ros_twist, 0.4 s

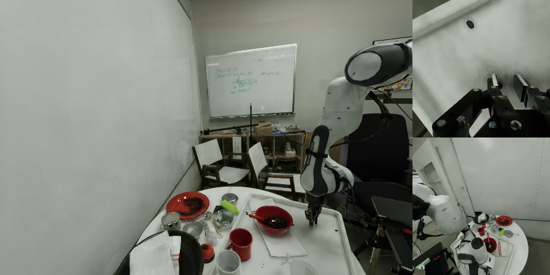R 385 -231 26, -2 2 -100, 36 93 1, 24. Camera 394 566 632, 56 -79 -24, -82 -56 -8

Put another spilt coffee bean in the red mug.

twist: {linear: {x: 0.001, y: -0.002, z: -0.001}, angular: {x: 0.00, y: 0.00, z: 0.00}}
gripper: {position: 0.024}
